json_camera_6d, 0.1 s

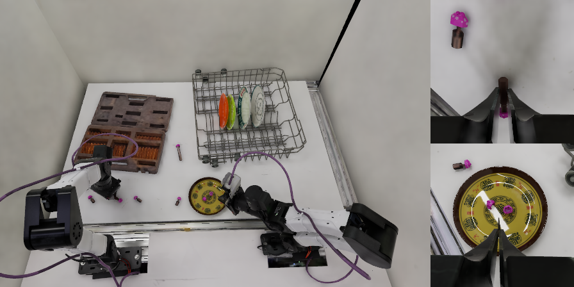R 21 198 960, -79 -19 58, 52 -72 46, 2. L -391 196 1000, -31 43 85, 44 -72 53, 11. Camera 984, 2 -53 -85
{"right": {"position": [0.021, 0.198, 0.960], "rotation": [-0.332, -0.665, -0.668, 0.516, -0.722, 0.462], "gripper": 0.002}, "left": {"position": [-0.391, 0.196, 1.000], "rotation": [-0.840, -0.541, -0.034, 0.443, -0.721, 0.533], "gripper": 0.011}}

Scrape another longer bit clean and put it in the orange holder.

{"right": {"position": [0.021, 0.198, 0.960], "rotation": [-0.333, -0.665, -0.668, 0.517, -0.721, 0.461], "gripper": 0.000}, "left": {"position": [-0.364, 0.155, 0.951], "rotation": [-0.806, -0.591, 0.026, 0.537, -0.712, 0.452], "gripper": 0.000}}
